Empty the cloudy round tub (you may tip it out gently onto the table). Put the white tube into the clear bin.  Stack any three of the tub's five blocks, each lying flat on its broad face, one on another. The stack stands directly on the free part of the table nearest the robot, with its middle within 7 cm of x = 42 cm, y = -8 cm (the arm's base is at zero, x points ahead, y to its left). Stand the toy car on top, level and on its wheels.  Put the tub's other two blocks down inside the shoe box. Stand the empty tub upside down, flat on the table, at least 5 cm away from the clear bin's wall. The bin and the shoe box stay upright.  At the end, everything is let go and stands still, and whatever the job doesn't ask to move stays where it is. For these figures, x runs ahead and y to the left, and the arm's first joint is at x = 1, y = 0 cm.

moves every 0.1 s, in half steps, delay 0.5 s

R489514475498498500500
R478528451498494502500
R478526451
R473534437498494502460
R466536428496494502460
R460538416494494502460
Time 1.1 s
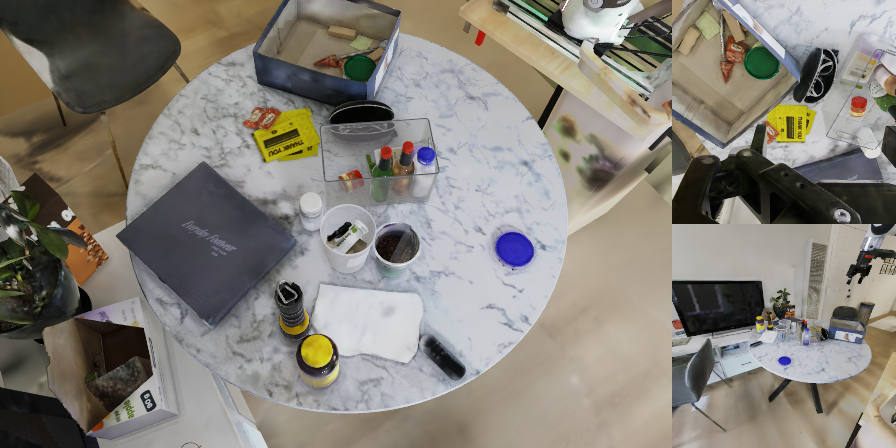C563 R544662480479597494539503408088e669580527

R463530430496496500460
R460532428496496500463
R456532424496494502472
R452536413494494502482
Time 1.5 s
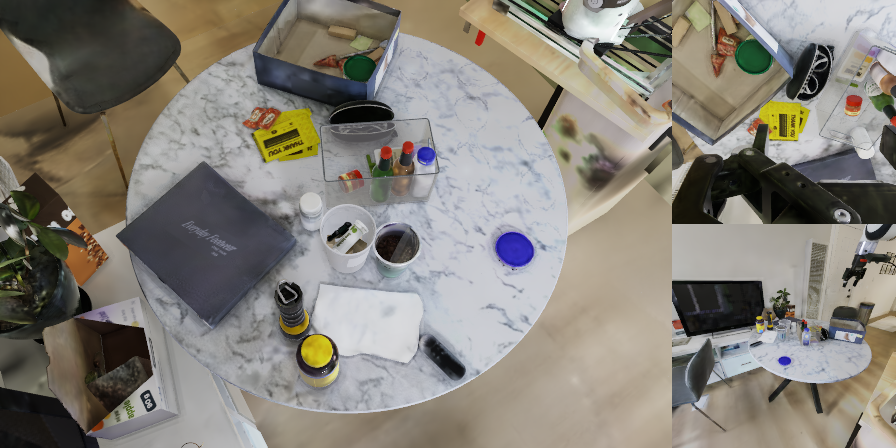C563 R543666473478597493542503409081e666580525

R460530428496494502492
R458532426496494502500
R456532424496494502500
R452536415494492502500
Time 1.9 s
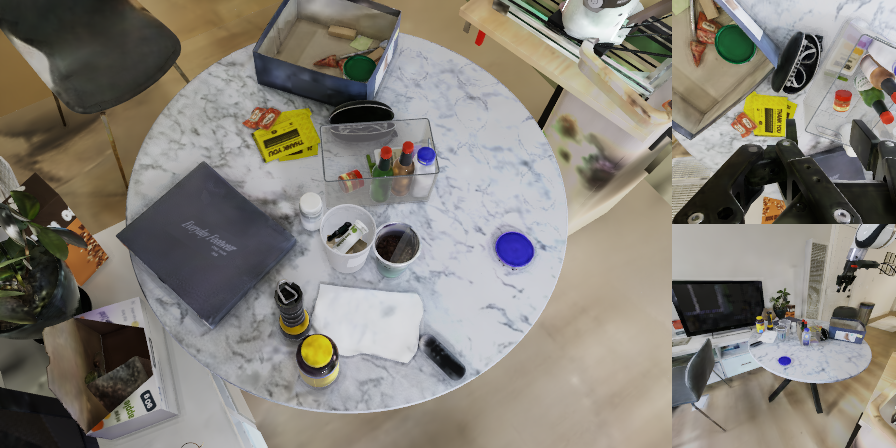C563 R539672464478597491545502410042e659580520

R460528428496492502500
R458532426496492502500
R454534422496490502500
R452538413494490502500
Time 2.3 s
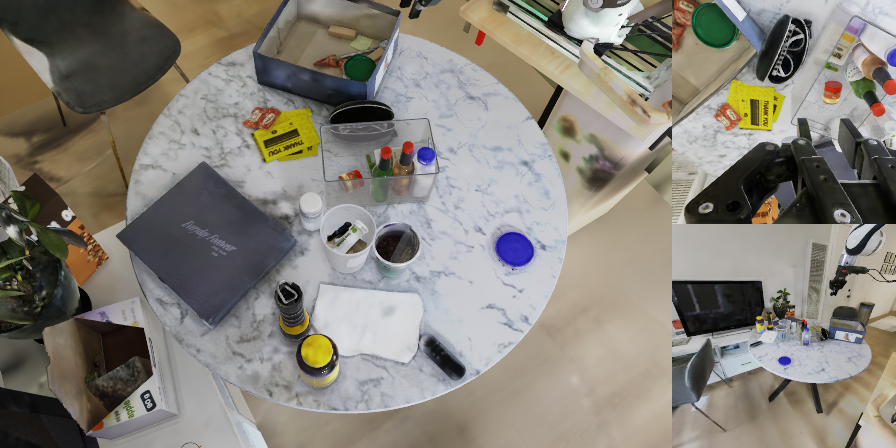C563 R535677454477597489547501412029e652581514

R458530428496492502500
R456534426496490502500
R454534422496490504500
R450538413496490504500
